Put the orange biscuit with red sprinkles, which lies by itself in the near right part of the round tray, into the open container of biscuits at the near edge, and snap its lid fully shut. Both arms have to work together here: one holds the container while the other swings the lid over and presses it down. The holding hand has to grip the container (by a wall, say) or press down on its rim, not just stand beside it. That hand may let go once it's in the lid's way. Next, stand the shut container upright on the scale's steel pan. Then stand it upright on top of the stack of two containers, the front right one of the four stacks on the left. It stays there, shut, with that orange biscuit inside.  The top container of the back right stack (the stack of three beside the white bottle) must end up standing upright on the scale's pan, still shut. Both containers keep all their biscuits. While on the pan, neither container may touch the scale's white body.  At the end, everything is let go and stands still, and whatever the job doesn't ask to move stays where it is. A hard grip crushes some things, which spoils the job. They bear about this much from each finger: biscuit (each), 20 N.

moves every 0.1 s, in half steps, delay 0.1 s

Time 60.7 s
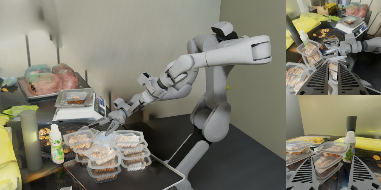C520 R443682602437519425423500564119e572663707 L487650593442569543560501580028e609550531 E500530

R498504487
R496504486
R496502491
hold
hold
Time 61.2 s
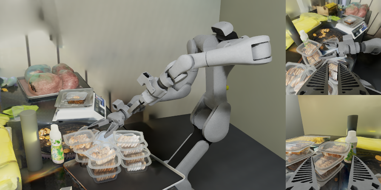C520 R442683599437519425423500564119e571662705 L487650593442569543560501580028e609550531 E500530

hold
R487506482
R470514467
R461514460
R463508461
R476502474
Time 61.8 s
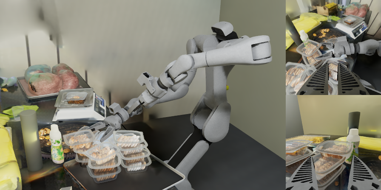C520 R437687594437520425423500564119e566661699 L487650593442569543560501580028e609550531 E500530

R481500478
R481504478
R481502478
R487498486
R491498489
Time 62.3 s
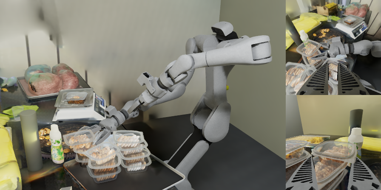C520 R433688588437519425423500564119e561658694 L487650593442569543560501580028e609550531 E500530

R491502489
R491502487
R491500487
R491500489
R491500489
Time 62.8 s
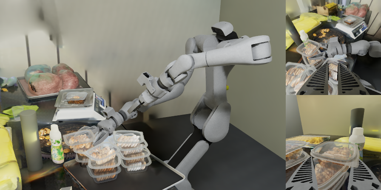C520 R431688586437519425423500564119e558656691 L487650593442569543560501580028e609550531 E500530

R494500492
R497498495
hold
hold
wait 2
R500500500500500500460
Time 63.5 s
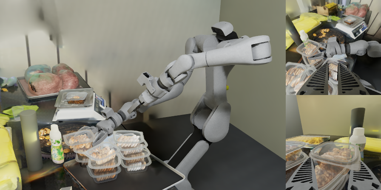C520 R430688585437519425423500564119e557655690 L487650593442569543560501580028e609550531 E500530

R500500500500500500460
R500500500500500500460
R500500500500500500460
R500500500500500500460
R500500500500500500460
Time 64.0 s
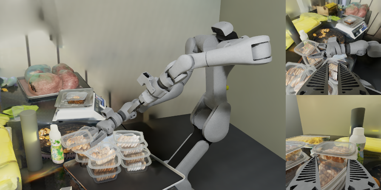C520 R430688585437519425423500564094e557655690 L487650593442569543560501580028e609550531 E500530

R502474509
R506448516
R506450543
R506470566
R506482573
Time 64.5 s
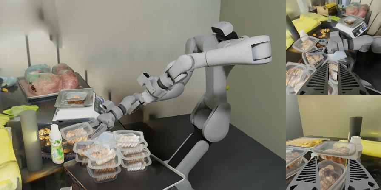C520 R430678589437518425423499564094e559657694 L487650593442569543560501580028e609550531 E500530

R507484571
R508484573
R508484575
R506486574
R501488575501502498490
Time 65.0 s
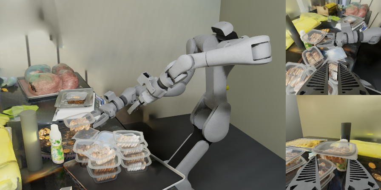C520 R430672606437518425423499564094e562660706 L487650593442569543560501580028e609550531 E500530

R501490575
R500494575501506498490
R495498577501508498490
R493500575499508498490
R489504576501510498490
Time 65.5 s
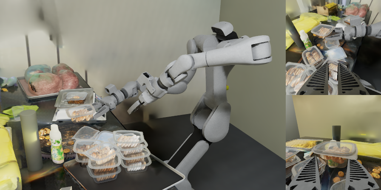C520 R428667624433518428427499568094e565661715 L487650593442569543560501580028e609550531 E500530

R487506573501510498490
R485506575501512498490
R485506575501512498490
R485506575499512498490
R483506574499512498490
